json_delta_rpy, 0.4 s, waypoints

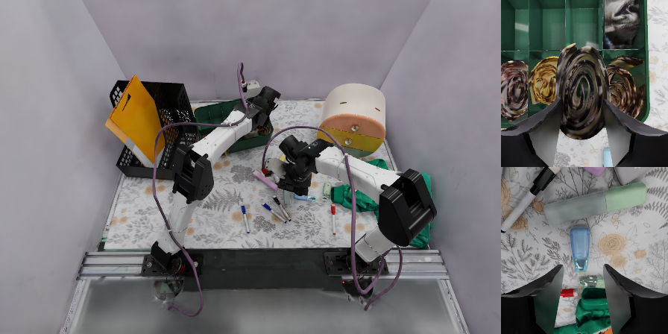R 246 -133 78, 10 16 -98, 97 -22 7, 44. L 504 38 149, 76 21 -62, 26 -97 -1, 45. Camera -129 24 849, 52 2 -86, 0 -100 -2

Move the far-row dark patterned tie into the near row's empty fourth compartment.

{"right": {"position": {"x": -0.7, "y": -0.6, "z": -0.9}, "rotation": {"roll": -0.1, "pitch": 0.0, "yaw": 0.2}, "grip": 0.48}, "left": {"position": {"x": 10.0, "y": 0.0, "z": -14.0}, "rotation": {"roll": -1.9, "pitch": 3.9, "yaw": 0.0}, "grip": 0.44}}
